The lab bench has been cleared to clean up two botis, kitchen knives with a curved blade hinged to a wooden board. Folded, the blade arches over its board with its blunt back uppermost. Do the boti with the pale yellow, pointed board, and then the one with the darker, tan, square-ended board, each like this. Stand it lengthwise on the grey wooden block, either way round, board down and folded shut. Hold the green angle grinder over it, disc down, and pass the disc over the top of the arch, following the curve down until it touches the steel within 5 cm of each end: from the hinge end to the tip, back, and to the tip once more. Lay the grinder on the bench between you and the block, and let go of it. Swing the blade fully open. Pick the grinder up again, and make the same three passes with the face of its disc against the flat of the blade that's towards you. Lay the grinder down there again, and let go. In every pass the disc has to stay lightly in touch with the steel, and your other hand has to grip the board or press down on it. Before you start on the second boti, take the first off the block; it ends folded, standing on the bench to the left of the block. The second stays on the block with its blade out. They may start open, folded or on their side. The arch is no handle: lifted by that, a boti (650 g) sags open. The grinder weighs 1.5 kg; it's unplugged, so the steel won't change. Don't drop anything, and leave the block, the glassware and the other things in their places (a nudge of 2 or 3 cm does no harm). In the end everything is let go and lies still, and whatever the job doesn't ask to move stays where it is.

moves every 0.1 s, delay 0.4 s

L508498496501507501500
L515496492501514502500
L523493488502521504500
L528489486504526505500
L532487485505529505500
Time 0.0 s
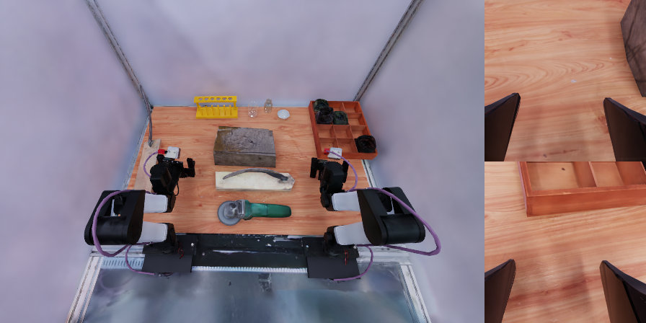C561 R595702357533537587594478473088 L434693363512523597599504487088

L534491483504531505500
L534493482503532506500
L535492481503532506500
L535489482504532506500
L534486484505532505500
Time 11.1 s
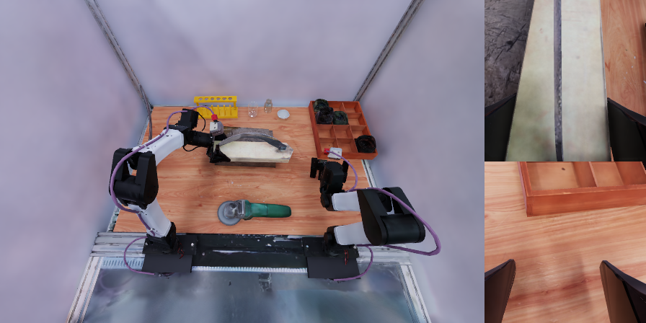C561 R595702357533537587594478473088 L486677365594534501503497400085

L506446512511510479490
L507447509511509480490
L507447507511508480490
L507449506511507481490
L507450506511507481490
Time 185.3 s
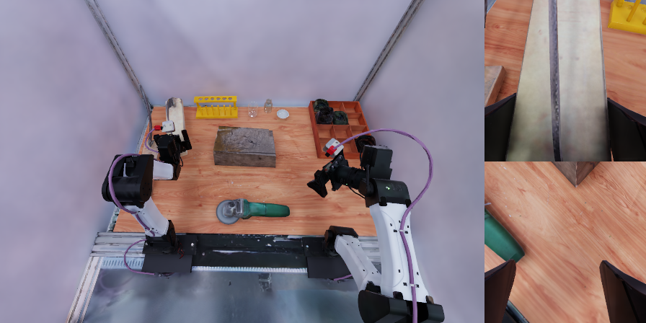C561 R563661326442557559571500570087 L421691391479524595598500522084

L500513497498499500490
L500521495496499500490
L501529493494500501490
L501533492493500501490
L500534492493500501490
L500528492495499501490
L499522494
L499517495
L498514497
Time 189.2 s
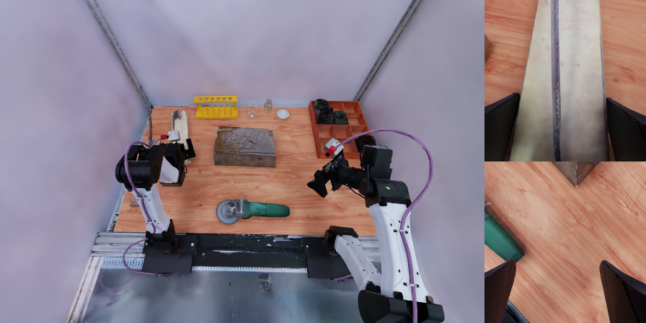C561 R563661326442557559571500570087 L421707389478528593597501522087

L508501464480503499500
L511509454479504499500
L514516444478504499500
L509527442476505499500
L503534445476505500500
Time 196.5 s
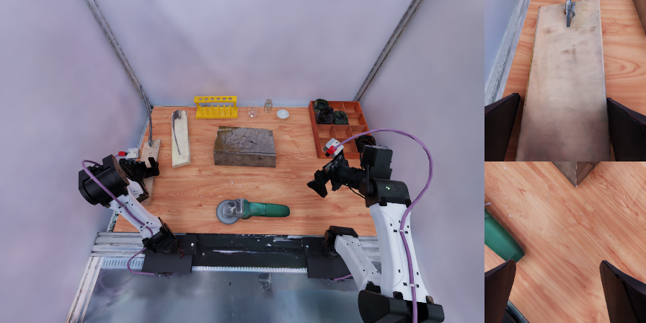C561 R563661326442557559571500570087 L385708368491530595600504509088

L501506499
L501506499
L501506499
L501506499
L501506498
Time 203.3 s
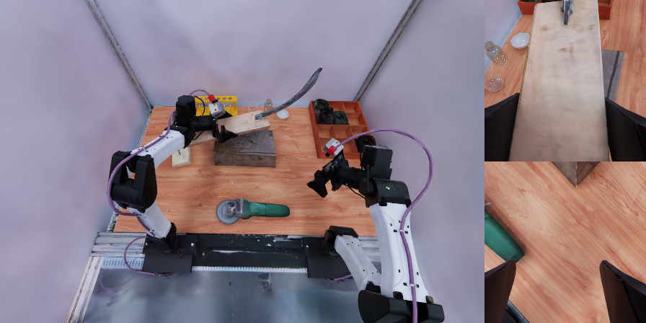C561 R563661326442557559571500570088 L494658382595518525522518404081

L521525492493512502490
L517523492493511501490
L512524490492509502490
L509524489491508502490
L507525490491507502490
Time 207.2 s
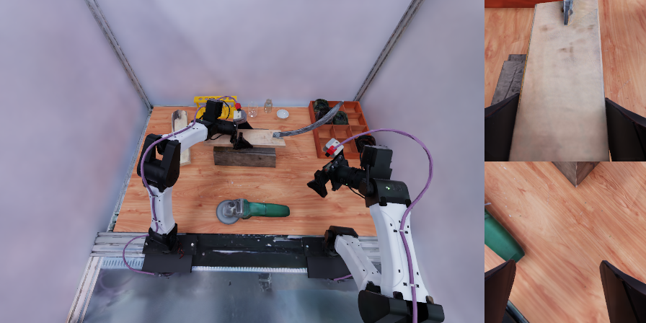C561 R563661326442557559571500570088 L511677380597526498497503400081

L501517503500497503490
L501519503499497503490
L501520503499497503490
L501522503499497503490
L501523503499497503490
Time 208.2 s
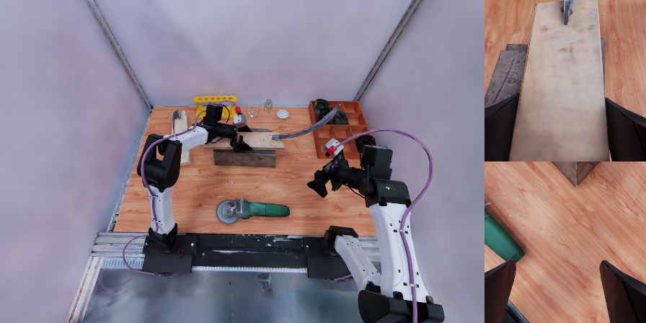C561 R563661326442557559571500570088 L510681379596527501500505400081

L501520503497497504490
L501520503497498504490
L500517502497498503490
L499510501498499502490
L499503501
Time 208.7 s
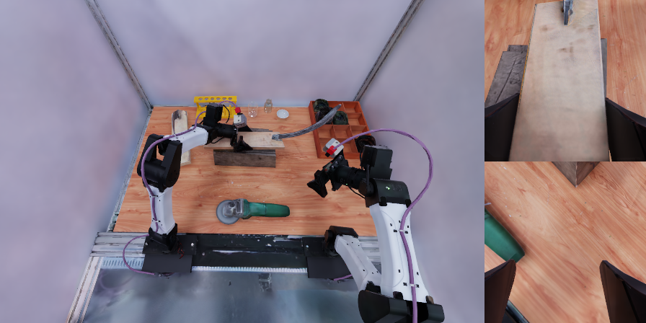C561 R563661326442557559571500570088 L510681380596527502500506400081

L499503501
R502500505501503503477 L495517498495498505514
R503500511502507507477 L491532494490496508507
R503500514503509510483 L488541492486495510507
R504500520504513515500 L488541491486495510500
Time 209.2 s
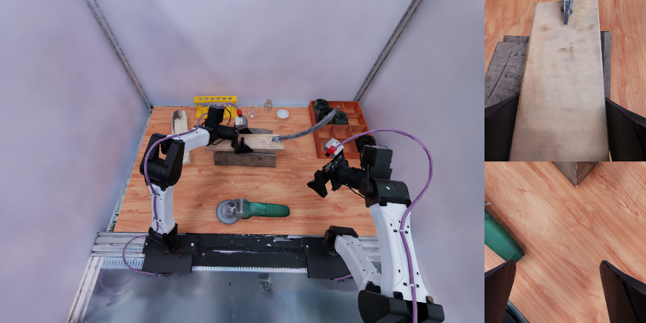C561 R563661326442557559571500570088 L511685380596529502501503400081

R504497524506515518500 L488541491486495510500
R504494529507518520500 L488524491486495510500
R504492531508518521500 L489507491486496509500
R505489533509519522500 L489494492486496509500
R507488534509520522500 L489481493487496509500
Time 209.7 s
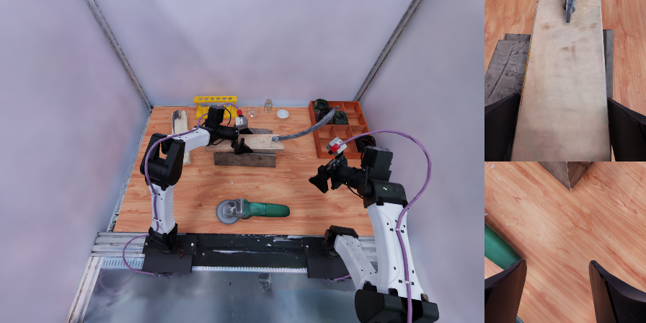C561 R565663329444553564578506563065 L511685381596529503502503400087

R509487535510521522500 L481480493489496508500
R510485535510522521500 L472483492490496507500
R511486534510521519500 L458491491491497507500
R511484532510520517500 L447500491491498506500
R510485528510518515500 L445505490491499505500
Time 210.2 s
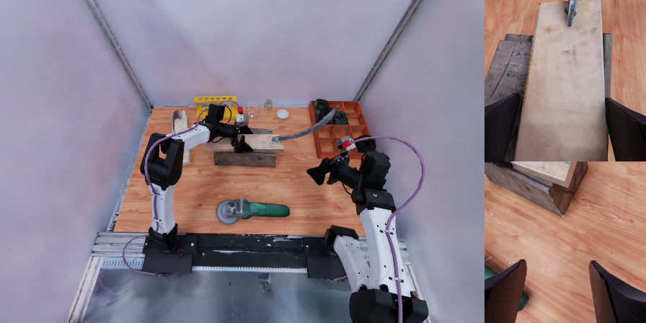C561 R566665338448537577586524546065 L511682381595531502502498400087

R509486526509517514500 L445505486491501504500
R510489524508517514500 L448502481491503503500
R510489524508517514500 L448498479492505503500
R509489519507513510500 L460498479492504502500
R509489519508514510500 L459501477490505502500
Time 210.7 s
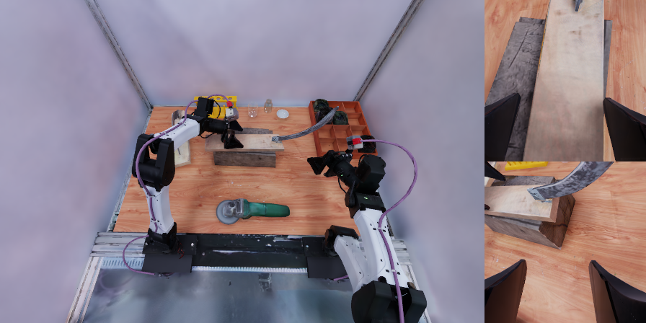C561 R568663347460522589587539530065 L498679383594534504506496400087

R510488519508515511500 L458507474487505501500
R510489520509516512500 L454507474486505501500
R512491523508518515500 L449510474484505500500
R514489526509521518500 L447513470482505499500
R514487527510522519500 L458510468481504497500
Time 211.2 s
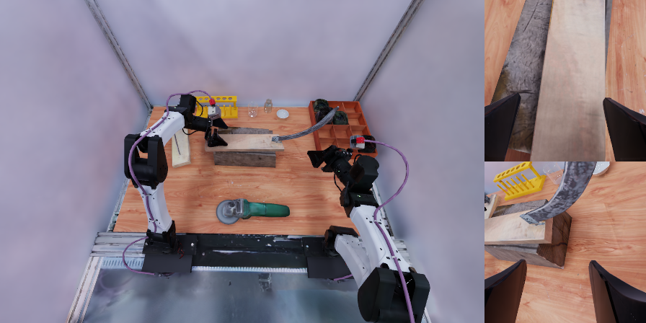C561 R570664353470515594584550519065 L482675384593536504504501400087

R515484526511523519500 L468507466479502496500
R515482522512521516500 L480503466475497493460
R515481518512519514500 L487501471472492491460
R513482511510514509500 L491502475469487489460
R511484506508510506500 L491505476466484488460
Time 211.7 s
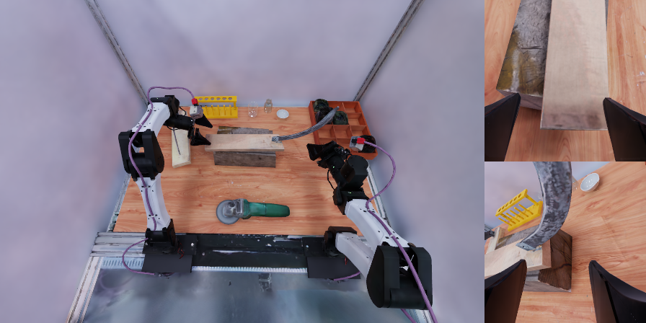C561 R571666361485510598577564505065 L464676385593537501501502400087

R509486502507507504500 L492503480465481487460
R506489501506505502500 L493494485468479487470
R505491500505504502500 L494494487468478488493
R504493500504504501500 L495494492469477487500
R503495500503503501500 L494495498471477486500
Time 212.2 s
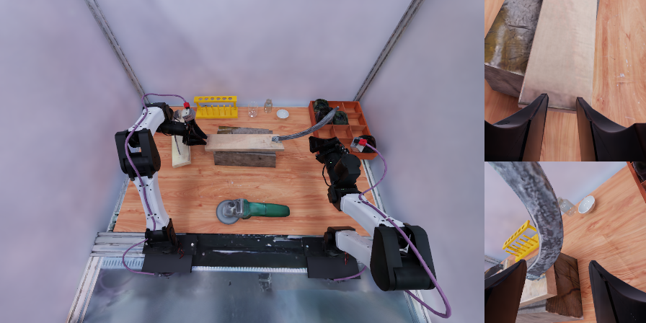C561 R573664367499503600569572498065 L459680381596529504510483402019

R502497500 L493495503472477485500
R501498500 L492495504472477484500
L492495504471477483500
L491495503471476484500
R499502500 L490495503470475484500
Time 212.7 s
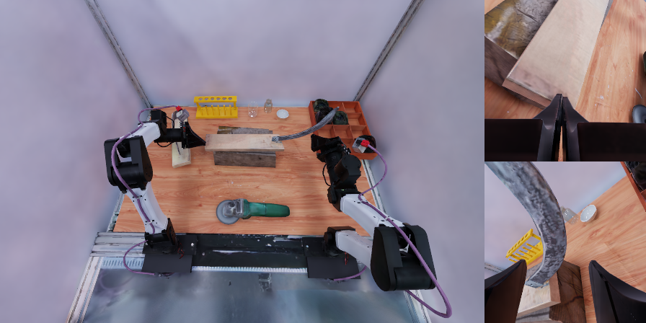C561 R575661367503499600568573499065 L458681378595521522529457415000

R499502500 L489495504471475485500
R499502500 L489495506472475486500
R499502500 L488498505472474487500
R499502500 L488502503471474488500
R499502500 L488505502470474488500
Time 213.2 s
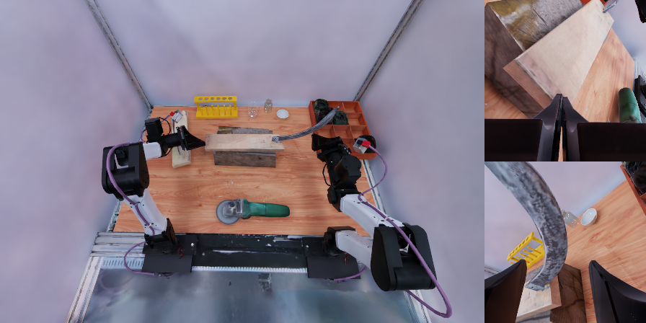C561 R575661367504498600568573499065 L457681378592513538536432436000

R499502500 L487507502470474488500
L487511501470474488500
L487513500470474489500
L488515500470474489500
L489515500470475490500
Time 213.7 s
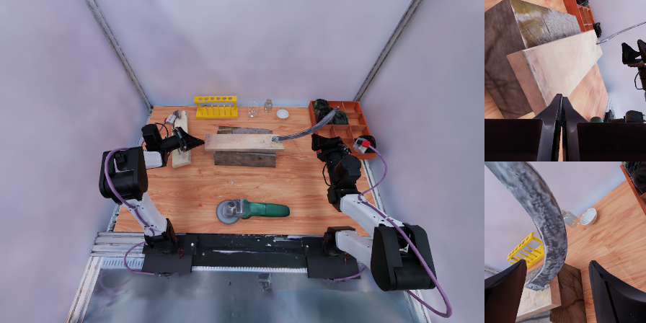C561 R575661367504498600568573499065 L456678377583512554536414463000

L490513499472476490500
L492511498473477490500
L497510496474479489500
L499510495475480489500
L503512496479483491500
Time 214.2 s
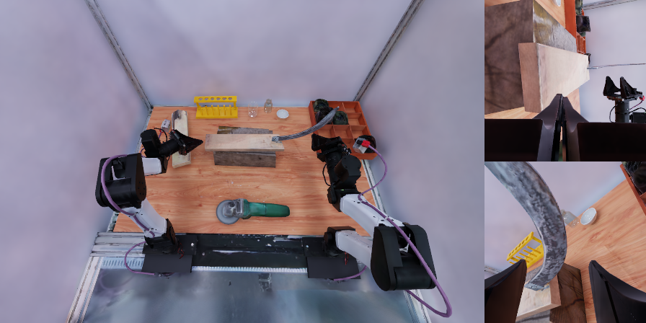C561 R575661367504498600568573499065 L454677377571516568529405492000

L505514497482486493500
L505516498484489496500
L503517499487491497500
L500517498489492499500
L500517498490493499500
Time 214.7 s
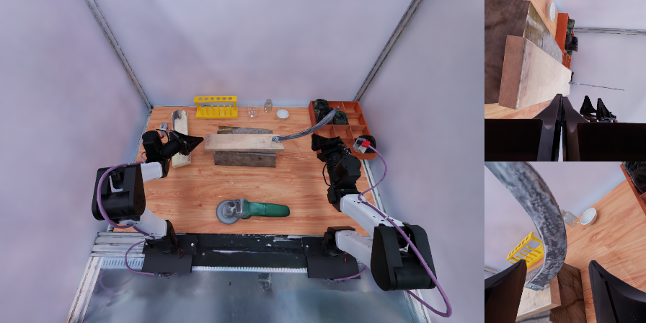C561 R575661367504498600568573499065 L456672377562519576518402509000

L501516498492494500500
L501514498493495500500
L500514498494495501500
L497515498493494501500
L495515498493494501500
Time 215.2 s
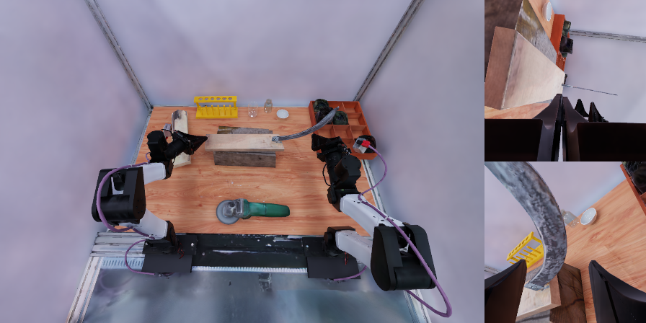C561 R575661367504498600568573499065 L460671377561520577514402514000

L494516498493494501500
L493516498492494501500
L493517498492494501500
L493517498492494501500
L494516498492495501500
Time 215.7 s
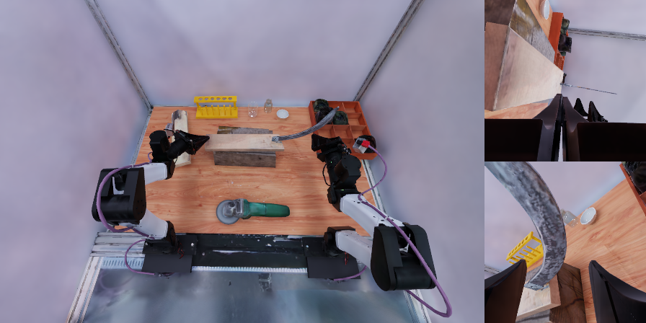C561 R575661367504499600568573499065 L462670377561519577514402513000

L496514498493496500500
L497509499495498500500
L499505499
hold
hold
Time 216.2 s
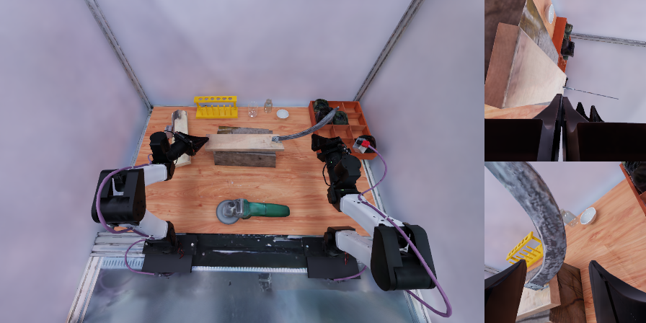C561 R575661367504499600568573499065 L461672376558522578514402516000

L500498501
L500497501
L500497501
L500497501
L500498500
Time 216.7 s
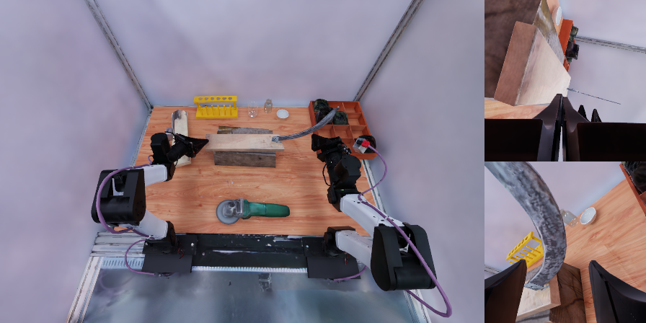C561 R575661367504499600568573499065 L460675376557525578514403521000

L501497500
L501498500
L501498500
L500498500
L501498500
L501498501
L501498501
L500498501
R497497513500500498500 L501507498
R493495527500500497500 L503516496
R492491537501500496500 L503523495
R494476542506501495500 L503530494498500501500
R501467538509503496500 L503530495497500501500
R504468534510503497500 L502526497
R506472526509503497500 L501524497497500501500
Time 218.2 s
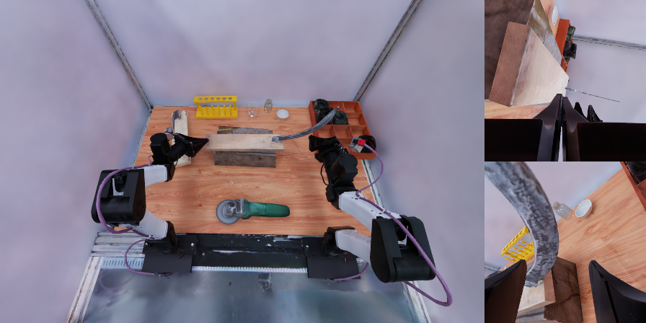C561 R573666370502505600568573495065 L460674376557522579514403517000

R506475521508503497500 L501527496495500501500
R505474514508503496500 L501529494493500501500
R504470511508503495500 L501531493492500501500
R498462509508502488500 L501533492491500501500
R492455507507502481500 L501534492491500501500
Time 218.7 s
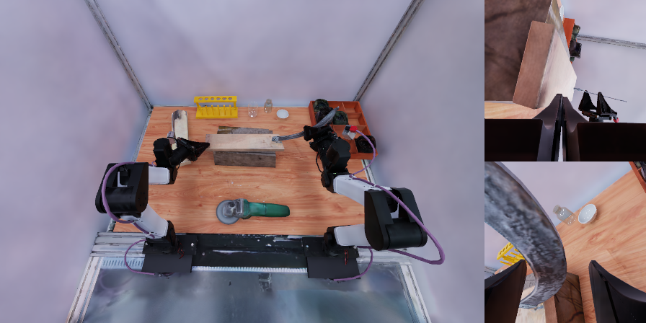C561 R571665381500506600570572496065 L461680375558523579514403518000

R485449506507501475500 L501531492491500501500
R483446504506501471500 L501531492490500501500
R481448503506502469500 L501531491489499501500
R474441503508499469500 L501531491489499501500
R465436502510495469500 L501530491489499502500
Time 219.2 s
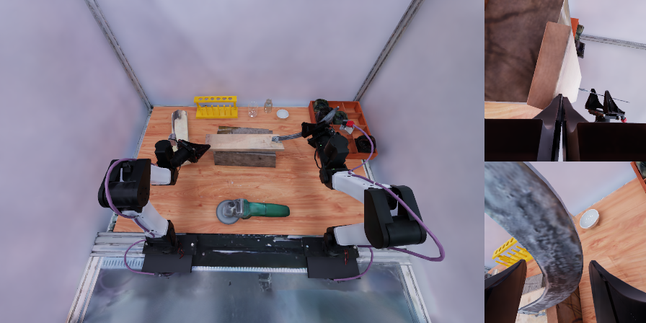C561 R568661383499504600576565498065 L461684375558523578514403519000

R458437501510492469500 L501530491489500502500
R452444500509491469500 L501530491489500502500
R447451499508490469500 L501529491489500502500
R445459499506490470500 L501529490489500502500
R447467501505491469500 L501529490489500502500
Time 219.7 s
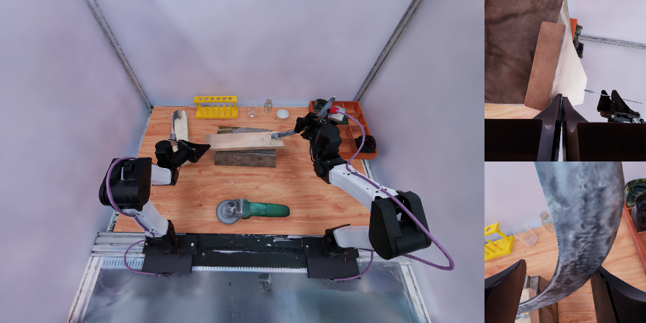C561 R563653385505506600594533493066 L461684375558522578513403518000

R451472502505493469500 L500530490488500502500
R453472502506494469500 L500530491488499502500
R454474502507494470479 L499530491488499502500
R453478502507494470479 L499530491488499502500
R454483502506494470484 L499530490488499502500
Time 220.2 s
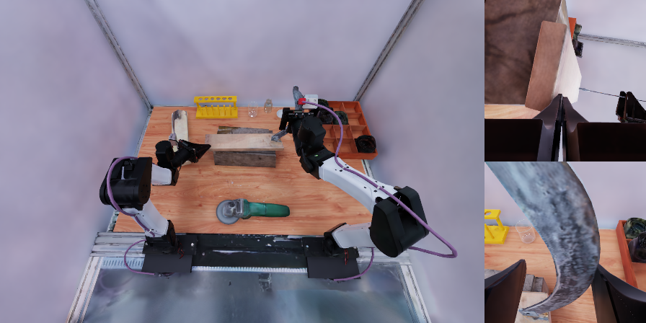C561 R546643384497503600600497503066 L461684375558521578513402517000

R452489502505494470500 L499530490488499502500
R454494502505495470500 L499530490488499502500
R455496502505495470500 L500530490488499502500
R456500502505495471500 L500530490488500502500
R458502503504495471500 L500530490488500502500
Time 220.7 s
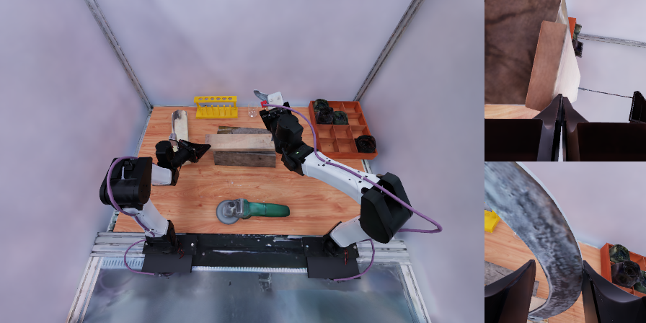C561 R530640385492502600592461508046 L461684375558521578513402517000

R459505503505495471500 L500530490488500502500
R461507503505495471500 L499530491488499502500
R463510503505495471500 L499530491488499502500
R465512503505495472500 L499530491488499502500
R467513503506495472500 L499530491488499502500
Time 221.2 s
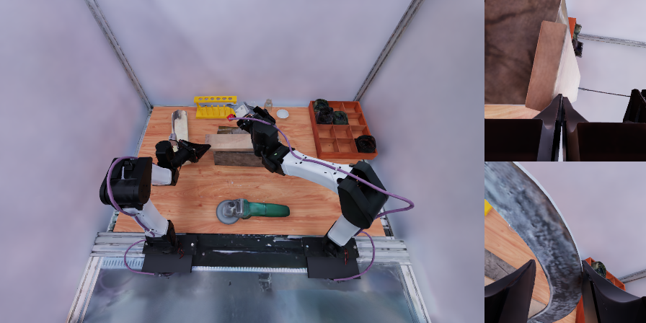C561 R515645385486505599570430513046 L461684375558521578513402517000

R469515503506494472500 L499530491488499502500
R471516503507494472500 L499530490488499502500
R473518503507494473500 L499530490488499502500
R476517503507495474500 L499530490488499502500
R478516503508495476500 L500530490488500502500
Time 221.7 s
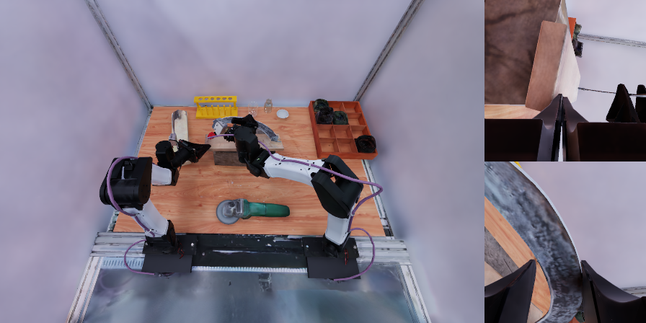C561 R502655386482509598539409516046 L461684375558521578513402517000

R482511503508496479500 L500530490488500502500
R482516502506495481500 L500530490488500502500
R483522500503495481500 L499530491488499502500
R482528499501495481500 L499530491488499502500
R482532498500495482500 L499530491488499502500
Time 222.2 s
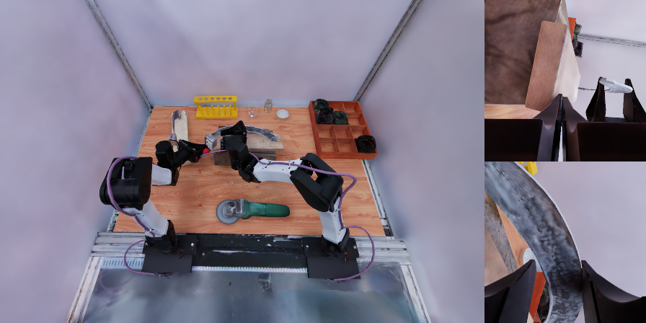C561 R496665387480510597507401511046 L461684375558521578513402517000

R482535497498494482500 L499530491488499502500
R485528496495494489517 L499530491488499502500
R487520495492494496517 L499530490488499502500
R490511494490495503513 L500530490488499502500
R496497495491497510500 L500530490488500502500
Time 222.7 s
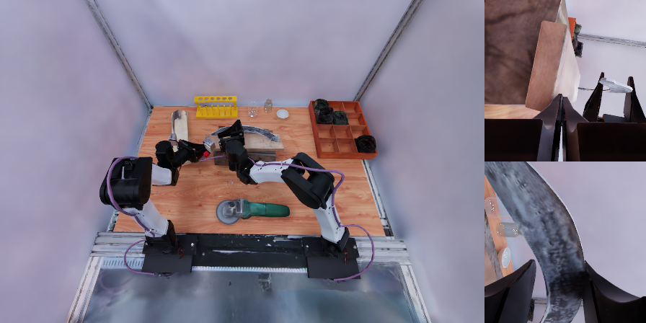C561 R494665388482502598493400500046 L461684375558521578513402516000

R499495486492497508500 L500530490488500502500
R502493478493498507500 L500530490488500502500
R506492465496499505500 L499530491488499502500
R509491456497500503500 L499530491488499502500
R510491461498501502500 L499530491488499502500
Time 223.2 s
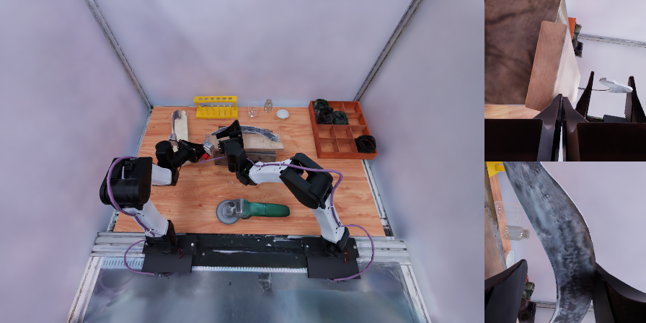C561 R493668388479506597494400505063 L461684375558521578513402516000

R513493462496501504500 L499529491488499502500
R516490464494502506500 L499529491487499502500
R520489464488502509525 L499529491487499502500
R519487464483501512525 L499529491487499502500
R517492465478499513519 L499529491488499502500
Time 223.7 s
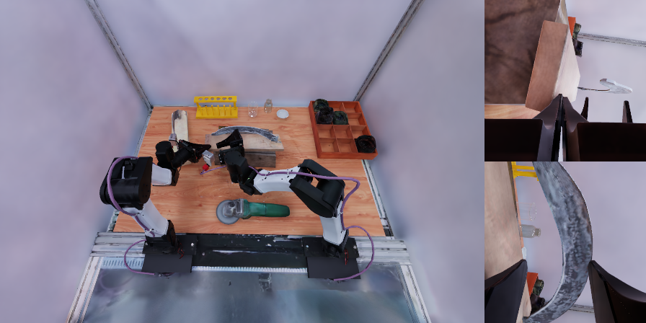C561 R492669374473512596495401511064 L462684375559521578513402516000

R518502465474498512500 L499529491488499502500
R517513463471496510500 L499529491488499502500
R515519460470495508500 L499529491487499502500
R515520458469494508500 L499530491487499502500
R514519458469494508500 L499530491487499502500
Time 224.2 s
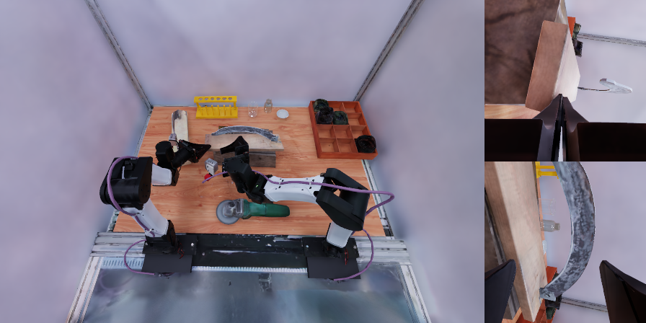C561 R496666361468524592503404527087 L462684375559521578513402516000

R514517457469494509500 L499529491488499502500
R514515457470494509500 L499529491488499502500
R514515457470494509500 L499529491487499502500
R514514457470494509500 L499530491487499502500
R514513458469495509500 L499530491487499502500
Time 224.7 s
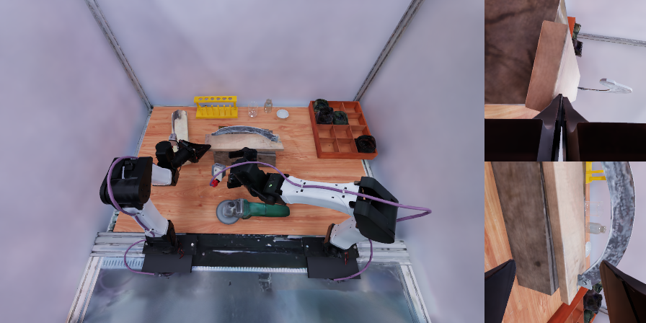C561 R500670347458549577509418557087 L462683375559521578513402516000

R514512458469495510500 L499529491488499502500
R515511459469495510500 L499529491488499502500
R515511459470495510500 L499529491488499502500
R513509459471494509500 L499530491487499502500
R510507462474494509500 L499530491487499502500
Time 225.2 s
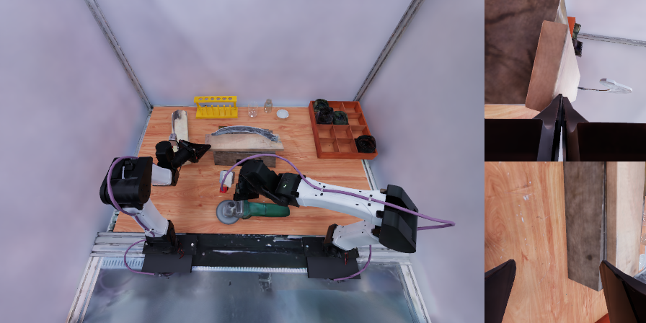C561 R503675332446566552510443582087 L462683375559521578513402516000

R508504468477495508500 L499530491487499502500
R507502473481496507500 L499529491487499502500
R506500478484497506500 L499529491487499502500
R505499481487498505500 L499529491488499502500
R505499484488498505500 L499529491488499502500
